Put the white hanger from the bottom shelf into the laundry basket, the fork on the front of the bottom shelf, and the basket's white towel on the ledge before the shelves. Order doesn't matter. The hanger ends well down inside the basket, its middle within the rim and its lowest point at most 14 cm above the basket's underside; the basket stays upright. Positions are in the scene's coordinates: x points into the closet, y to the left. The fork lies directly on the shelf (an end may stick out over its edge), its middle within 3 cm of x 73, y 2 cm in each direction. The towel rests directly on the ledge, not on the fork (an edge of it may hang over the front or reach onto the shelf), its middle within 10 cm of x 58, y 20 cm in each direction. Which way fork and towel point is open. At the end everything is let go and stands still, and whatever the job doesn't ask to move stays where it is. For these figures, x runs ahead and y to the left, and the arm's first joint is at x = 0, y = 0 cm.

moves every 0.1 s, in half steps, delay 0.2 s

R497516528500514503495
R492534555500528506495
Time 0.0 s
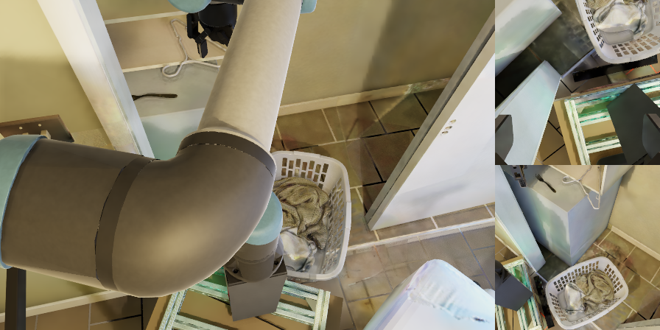C556 R486634408501600500588499452085

R488556593500546508486
R485566607501554510491
R483574620501562513483
R482576621501564513491
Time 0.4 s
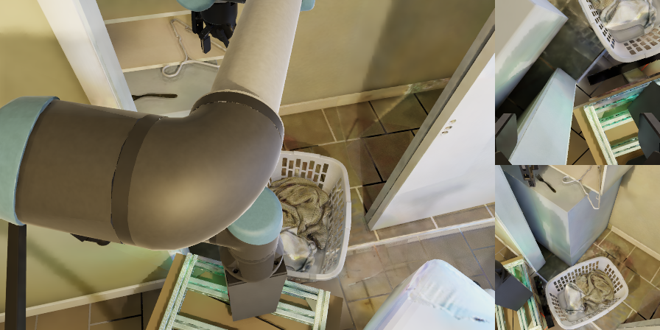C556 R484640420497600501576503436076

R482576624500564514483
R482576624498564513491
R483576623500564514483
R482576621501564513492
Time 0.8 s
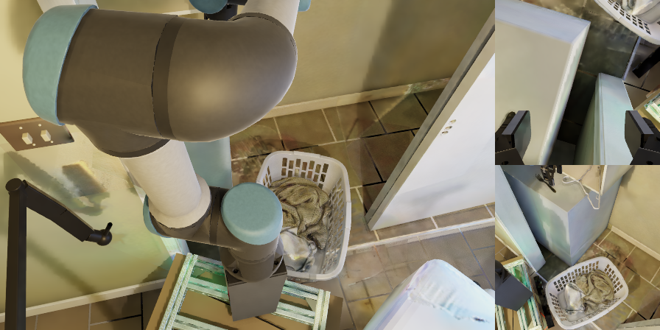C556 R482654442490599505544508411059

R482580619501562513485
R479582616500562511493
R478580600500556511490
R478574586500550511500
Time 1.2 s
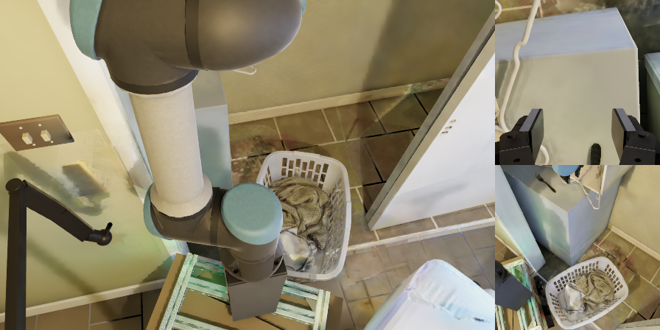C556 R479667465486598511504511401043

R482558559500536508500
R485548542499528507500
R490526518500514503500
R494514506499506501500
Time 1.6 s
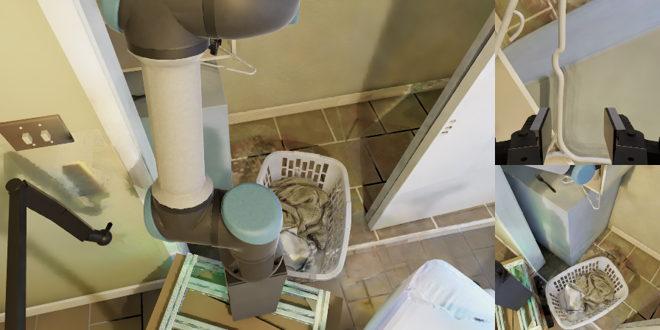C556 R475679480483597516474511404036

R497502497
R499502499
R499504499
R499504499
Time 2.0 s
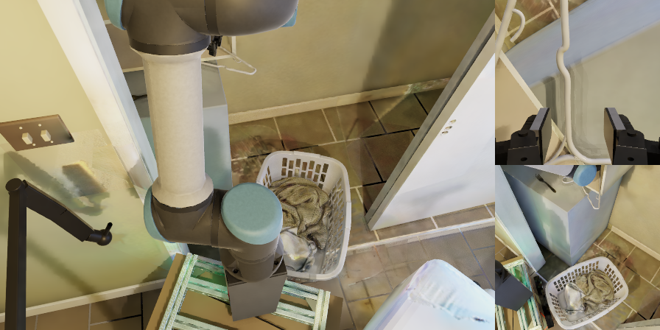C556 R475681482483597516470511405036

R499504499
R499502499
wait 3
R493524510
R486550520
R480572528
R480578531
R483570528
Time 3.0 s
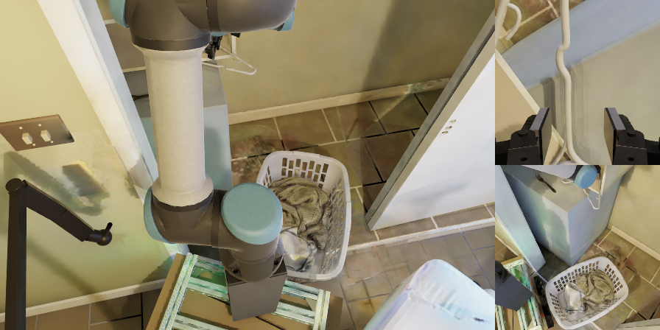C556 R473687484483597516470510405036

R487562521500498500500
R490546513
R493540510
R496520507
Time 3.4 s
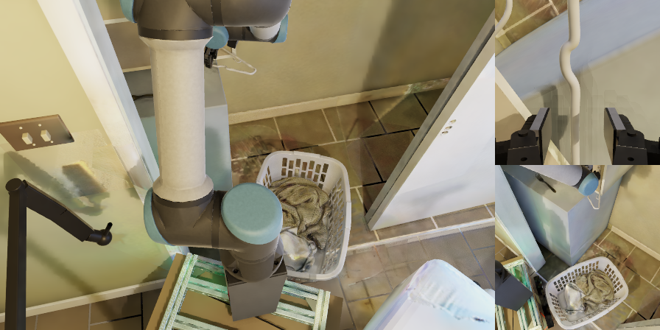C556 R470700488483597515470510405036

R499508504
hold
hold
R501500501500500500464
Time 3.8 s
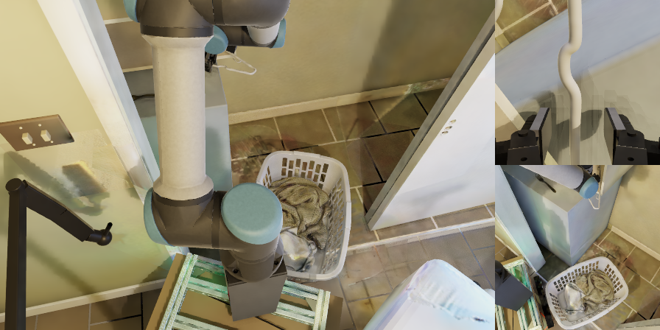C556 R469704489483597515471510405036

R501500501500500500464
R500500500500500500464
R500500500500500500480
R500500500500500500492
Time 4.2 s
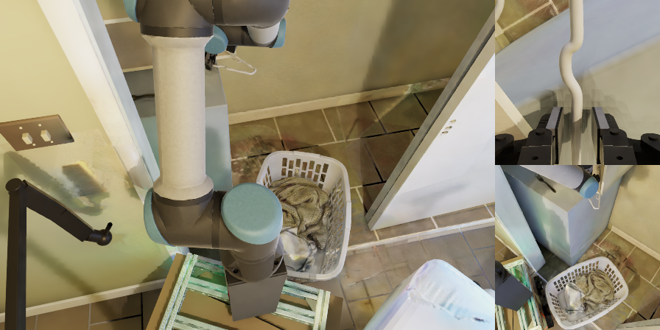C556 R469704489483597515471510405014

R500500500500500500492
R500500500500500500492
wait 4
R503472492
R506446483
R523438441500504500492
R536452406500506500492
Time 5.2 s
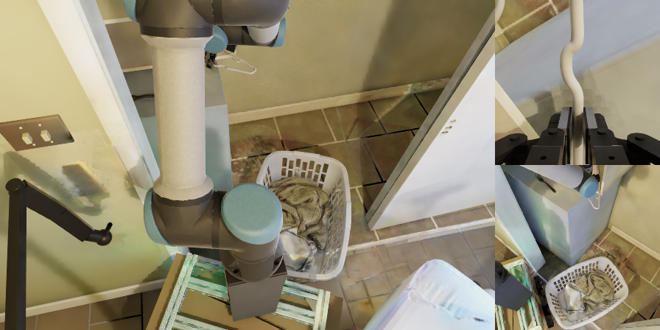C556 R469701488483597515471510405008

R549470373501508499492
R552480370501508499492
R555488365501510499492
R556490366500510500492
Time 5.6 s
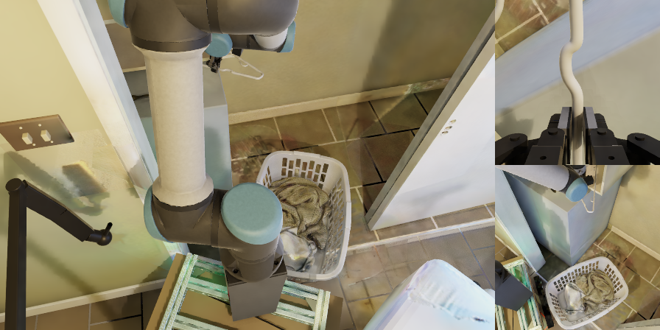C556 R476694471484597516467510406008

R555490365500508500492
R554490366500508500492
R565494372501514499492
R576500378500520500492
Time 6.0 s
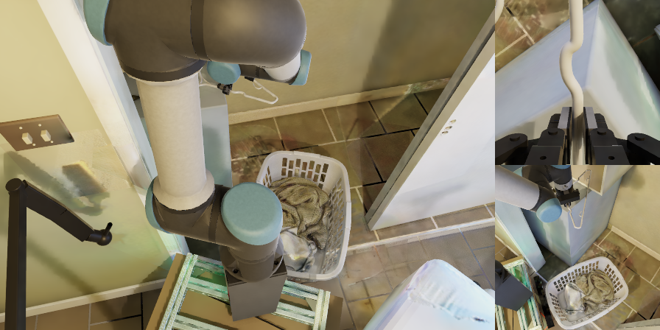C556 R486693446485598516462509408008

R601516409499532499492
R617528436496542499492
R630544484494554497492
R631550511494558497492
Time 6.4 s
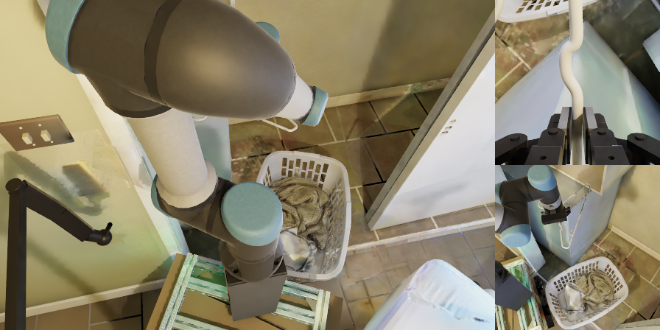C556 R501694426488598517448509415008

R627562538494560500492
R623564545494562500492
R611578553494568503492
R603586553493572501492
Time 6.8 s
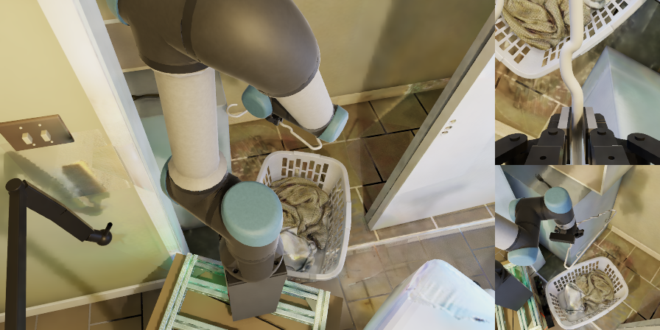C556 R525704428496599516421507439008

R586598553494576506492
R574598550494576506492
R558600547496578507492
R549600544496576507492
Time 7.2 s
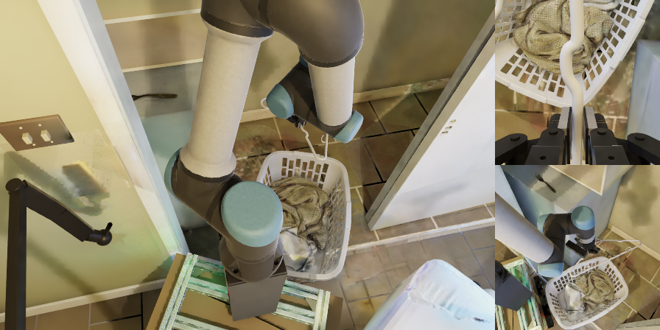C556 R543720438500599513402503480008

R536598540496578507492
R532596539497576508492
R525594537497578508492
R521594536497576508492
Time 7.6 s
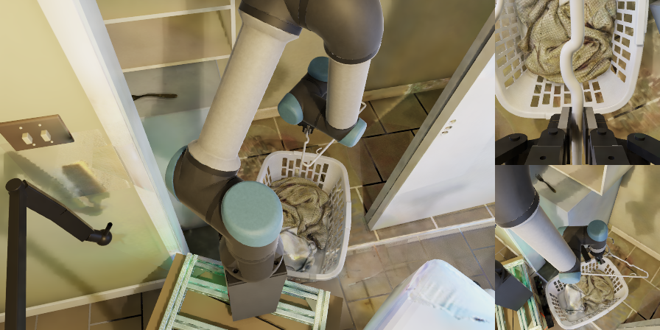C556 R551739446502600510404499529008

R517592534497578508492
R514592534497578508492
R514590534498578510492
R514592534497576511492
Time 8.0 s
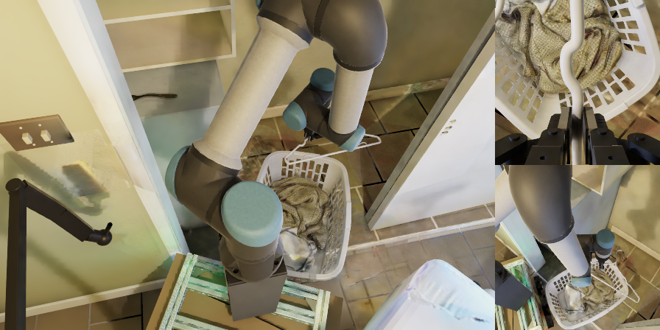C556 R555756453500600507430495572008

R514594534497576511492
R515596536498576510492
R514604537497576508492
R515614538497578508492
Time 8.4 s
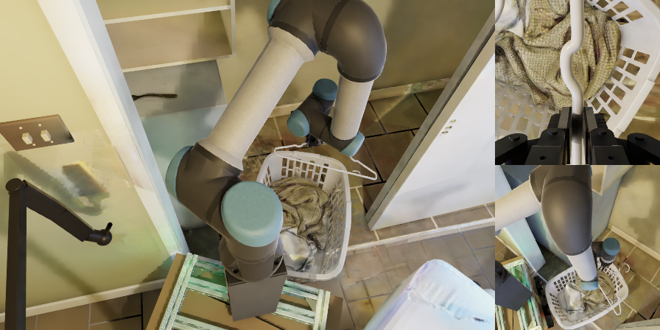C556 R558773459497600506473493596008

R512630535497570508492
R512638533498564510492
R507644524499546507492
R505646520500538506492
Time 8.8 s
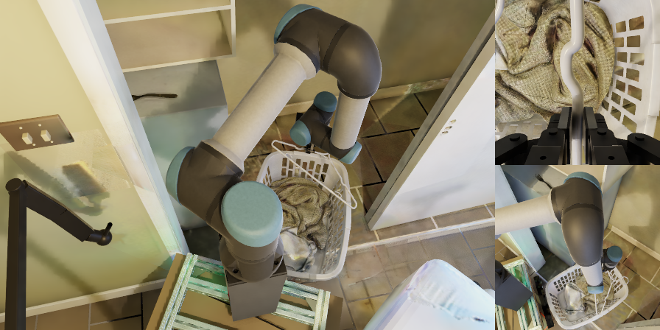C556 R561794466495600506520495598008

R500646511500520503492
R499646507500512503492
R496646501
R496648499
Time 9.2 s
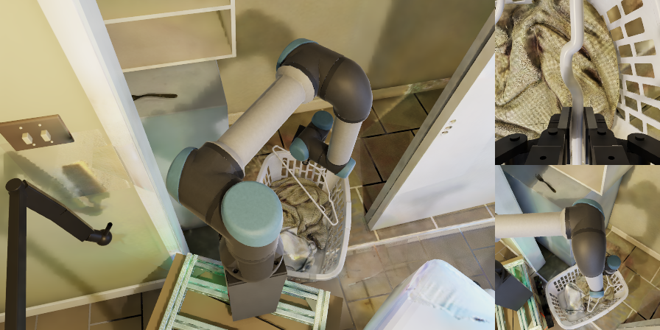C556 R563821469494600507541496591008

R494648497
R494648497
R493628499
R494608500
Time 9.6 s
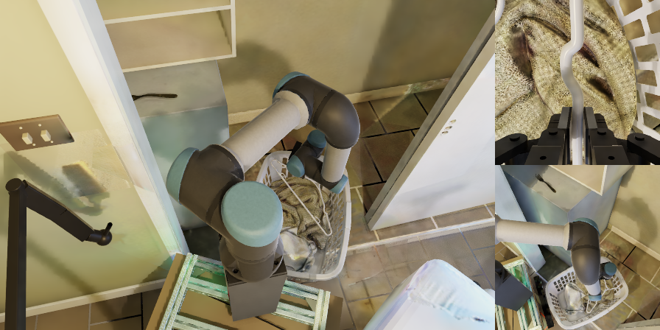C556 R562848469493600507542496591008

R496578499
R496564499
R496548499
R497546497
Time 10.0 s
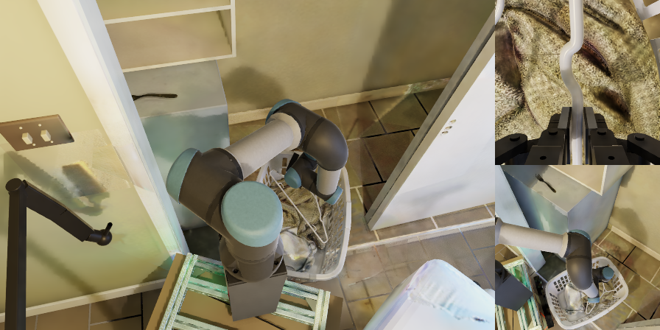C556 R562867469493600507542496591008

R497528497
R499512499
hold
hold
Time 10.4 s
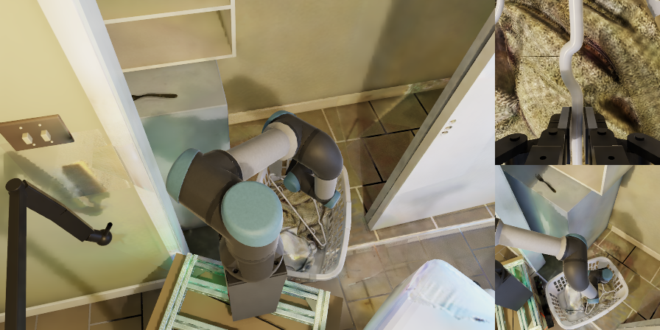C556 R562874469493600507542496591008

R499500501500500500526
R499498501500500500526
R500496500500500500526
R500496500500500500515
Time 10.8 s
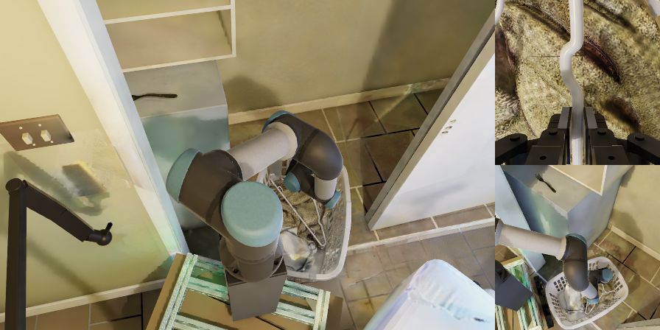C556 R562874469493600507542496591014

R501466501
R506438503
R507392504500496497500
R510366504500492497500
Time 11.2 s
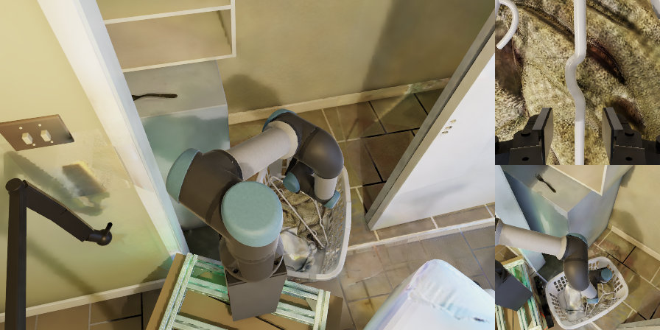C556 R561871468493600507542497591034

R506344503501476493500
R504342501502462490500
R500342500500444486500
R500342500499438484500
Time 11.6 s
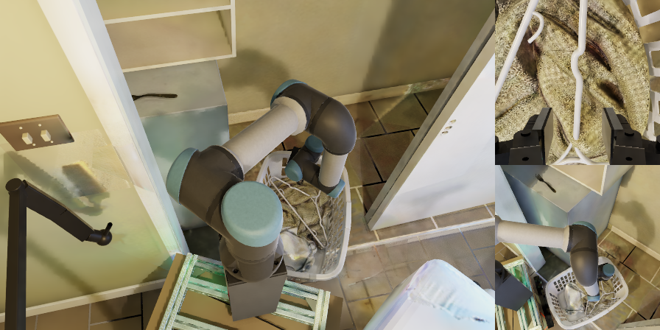C556 R561848467494600506533496594034

R494342500502432482500
R492342500504434484500
R484344496509434486500
R482344496510434487500
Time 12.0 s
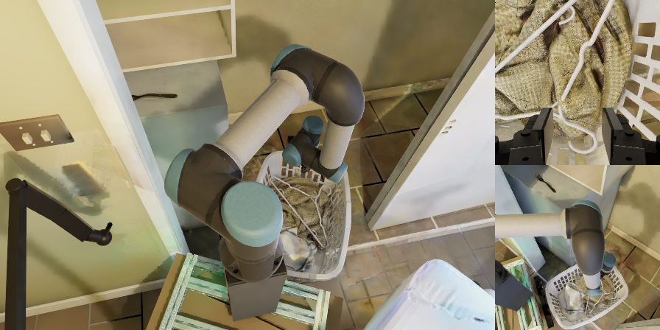C556 R560820466502600505494495600034

R476346496513432487500
R473346498514430489500
R470346498518428490500
R468346495520426492500
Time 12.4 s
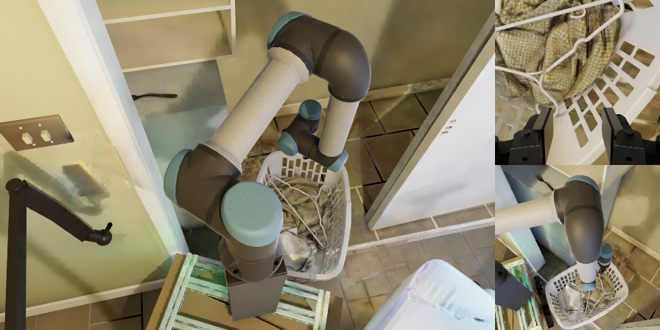C556 R556793464505599513452491587034

R465348495521424490500
R465350495523424492500
R465352495523424492500
R466354494523424492500
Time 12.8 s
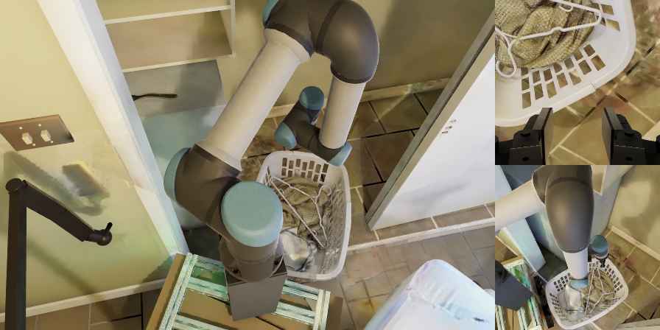C556 R549766463501596526417486554034

R463354491523422492500
R460354491521422493500
R451356490523424495500
R445358490521424496500
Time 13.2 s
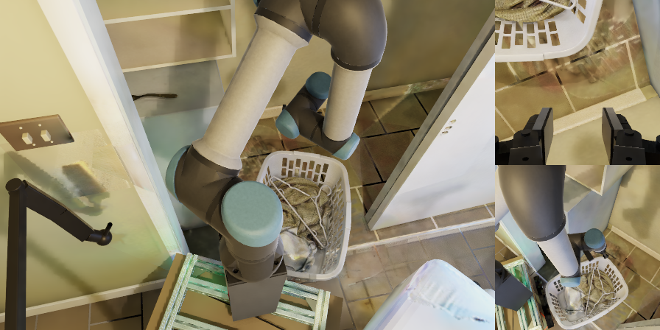C556 R542740461489592537401486506034

R431364487521424496500
R422366486520426497500
R404378485520430500500
R395386485517432503500
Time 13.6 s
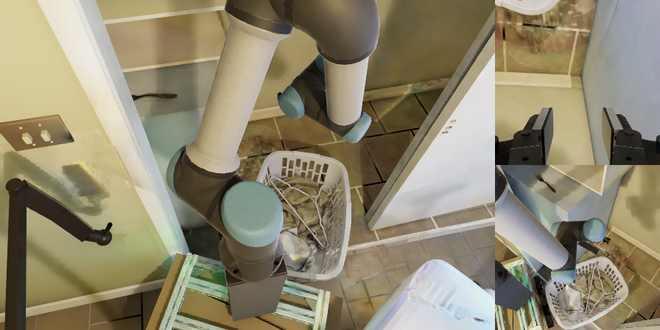C556 R531715459471587539410490457034

R383402486516436504500
R376410485516438504500
R364428484513444507500
R362440484510446507500
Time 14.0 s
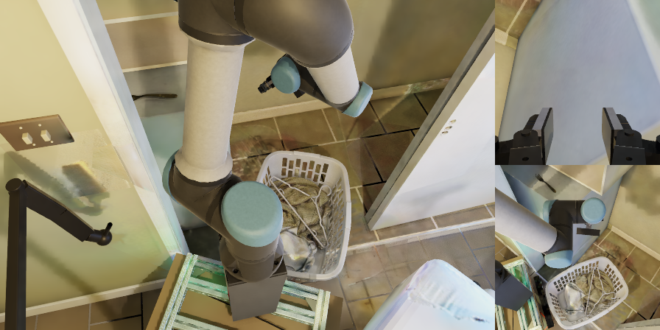C556 R511695456453583532437494423034

R356454484508450509500
R353460484508450509500
R352464486507452510500
R352464486506452509500
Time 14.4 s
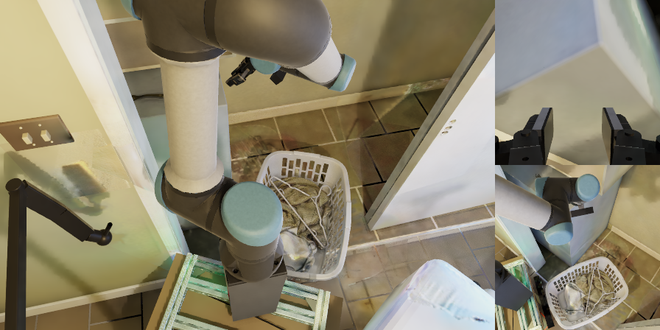C556 R485685453440578518467496406034

R356478490506458509500
R359494493506462509500
R371522503503472506500
R384540510501480504500
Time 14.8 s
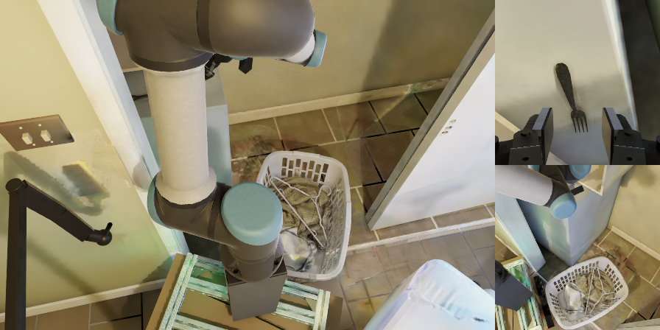C556 R458680450433574502495499400034

R404560519500490503500
R418568522
R439560521
R455546517
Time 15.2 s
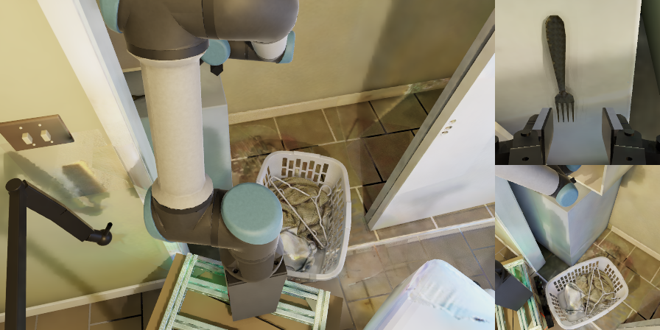C556 R438688452431572495507500400034

R476522510
R490510504
hold
hold
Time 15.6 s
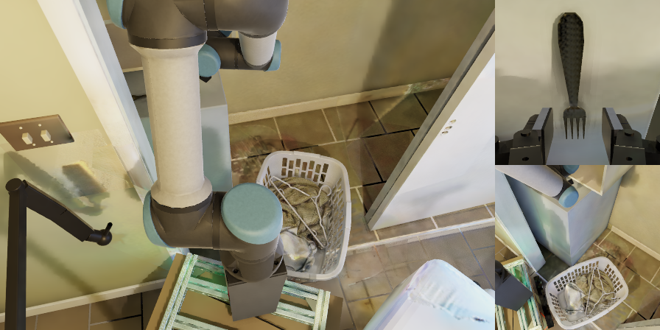C556 R430696455431572495507499400034

R487512501
R476526504
R473534504
R480534503
R486528500
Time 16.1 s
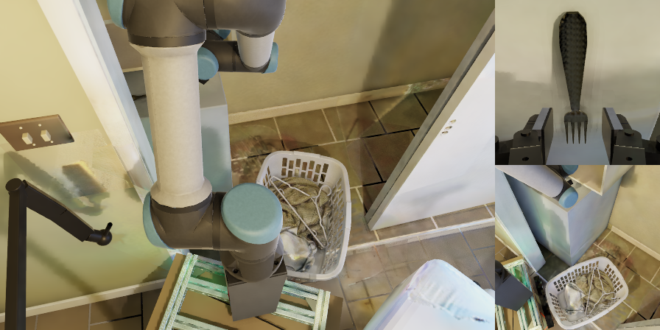C556 R428699455431572495507500400034

R489526500
R493514499500498500466
R496508499500498500466
R499500499500498500467
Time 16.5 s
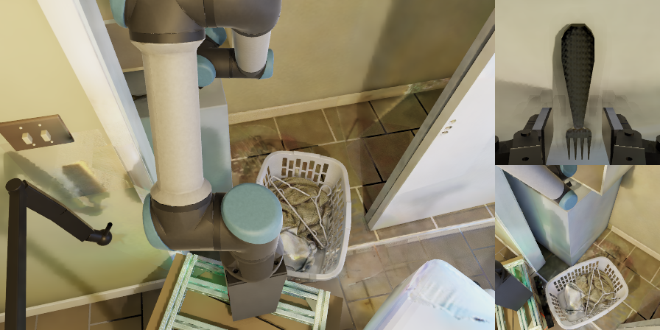C556 R426704455431572495507500400034

R499500499500500500482
R500500500500500500490
R500500500500500500490
R500500500500500500490
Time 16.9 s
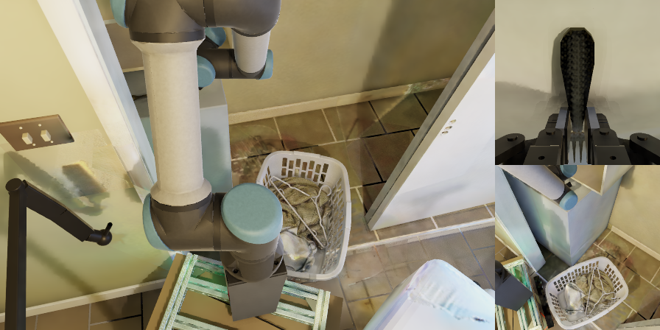C556 R425704455431572494508500400011

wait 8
R504474496500502500490
R510448493500504500490
R535442519500522500490
R558456547500538500490
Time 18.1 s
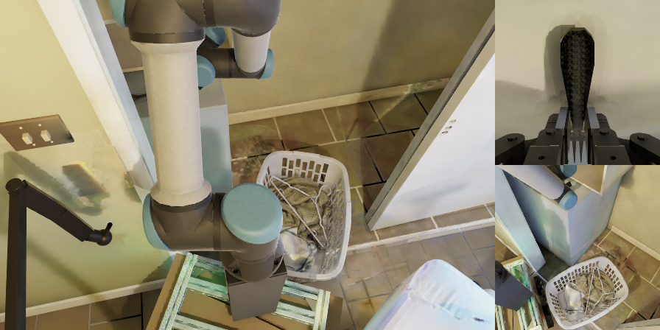C556 R426702455431572495507500400011

R583476581500558500490
R594482596500564500490
R601490606500570500490
R602492604500570500490
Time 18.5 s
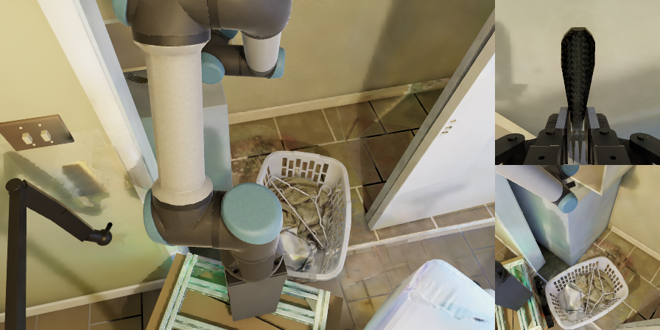C556 R436695464432572513481500402011

R599496604500570500490
R595498603500568500490
R567502602500560500490
R540506601500552500490
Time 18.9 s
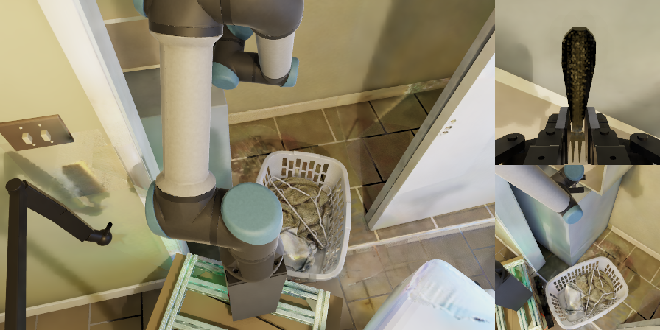C556 R454693483444572541441500419011

R510516585500536500490
R498526566500526500490
R494530537500512500490
R497530520
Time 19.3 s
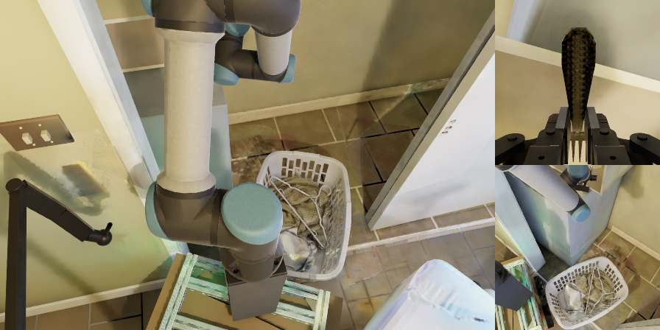C556 R461695500459572556419500441011

R500516506
R501506504
hold
hold
